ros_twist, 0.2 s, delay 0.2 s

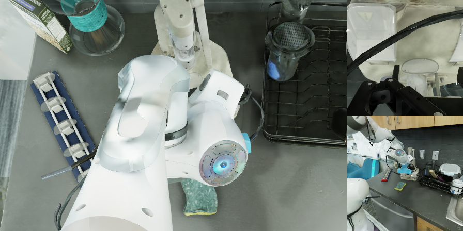R 643 50 94, 62 20 -76, -28 96 3, 82. Camera 323 -10 888, 31 11 -95, 3 -99 -10

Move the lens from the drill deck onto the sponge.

twist: {linear: {x: 0.003, y: -0.001, z: -0.014}, angular: {x: -0.01, y: 0.00, z: -0.01}}
gripper: {position: 0.082}
